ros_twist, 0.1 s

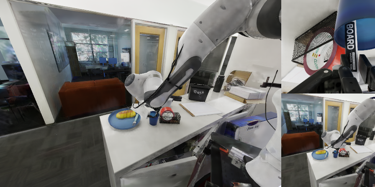R 551 -71 116, -19 -63 -75, 96 -26 -2, 16. Camera 323 506 500, 49 -78 -39, -84 -55 3

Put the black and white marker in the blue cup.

twist: {linear: {x: 0.004, y: 0.002, z: 0.004}, angular: {x: 0.00, y: 0.00, z: 0.00}}
gripper: {position: 0.000}
